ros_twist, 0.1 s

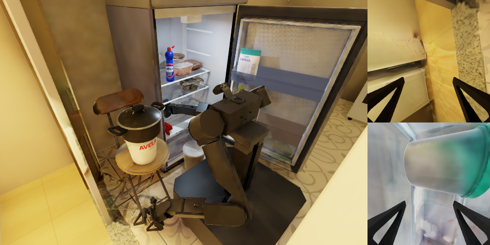R 732 -39 431, 94 20 -28, 27 6 96, 99. L 40 558 298, 32 80 -50, -19 -47 -86, 99. Camera -443 701 1224, 63 -53 -56, -64 -77 0

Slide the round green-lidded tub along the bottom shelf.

right_twist: {linear: {x: -0.095, y: 0.042, z: 0.011}, angular: {x: 0.01, y: -0.06, z: 0.13}}
right_gripper: {position: 0.100}
left_twist: {linear: {x: 0.000, y: 0.000, z: 0.000}, angular: {x: 0.00, y: 0.00, z: 0.00}}
left_gripper: {position: 0.100}
